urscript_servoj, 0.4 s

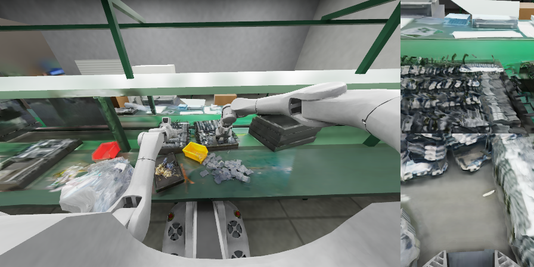R joints 3 -27 -109 -65 137 -25 -44, 481 -145 44, 50 -3 -86, -8 -100 -1, 40. L joints 68 -1 1 -101 0 54 0, 514 206 121, 90 -3 -44, -3 -100 2, 119. Base. Camera -234 24 570, 84 -1 -54, -3 -100 -2
servoj([0.0506, -0.4662, -1.9109, -1.1410, 2.3914, -0.4401, -0.7732]) # right
rq_move(171) # right
servoj([1.1839, -0.0165, 0.0181, -1.7662, -0.0038, 0.9382, -0.0065]) # left
rq_move(2) # left
set_base([0.000, 0.000, 0.0000])

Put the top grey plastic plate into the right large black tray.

servoj([0.0429, -0.4604, -1.9132, -1.1293, 2.3894, -0.4369, -0.7653]) # right
rq_move(141) # right
set_base([0.000, 0.000, -0.0003])
